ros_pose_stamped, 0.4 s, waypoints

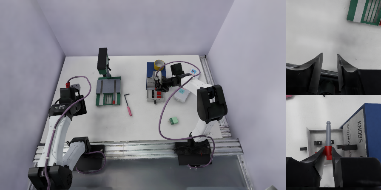R 366 -118 102, 20 78 -59, 98 -13 15, 16. L 198 325 152, 55 11 -83, 18 -98 0, 33. Camera -184 -2 954, 51 -2 -86, -3 -100 1
right_pose: {position: {x: 0.3660, y: -0.1176, z: 0.1017}, orientation: {x: -0.647, y: -0.613, z: -0.383, w: 0.244}}
right_gripper: {position: 0.0158}
left_pose: {position: {x: 0.1985, y: 0.3245, z: 0.1516}, orientation: {x: -0.952, y: -0.086, z: -0.293, w: 0.029}}
left_gripper: {position: 0.0332}

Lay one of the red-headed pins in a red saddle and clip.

right_pose: {position: {x: 0.3729, y: -0.1348, z: 0.0815}, orientation: {x: -0.617, y: -0.640, z: -0.366, w: 0.276}}
right_gripper: {position: 0.0000}
left_pose: {position: {x: 0.1986, y: 0.3244, z: 0.1517}, orientation: {x: -0.952, y: -0.086, z: -0.293, w: 0.029}}
left_gripper: {position: 0.0340}
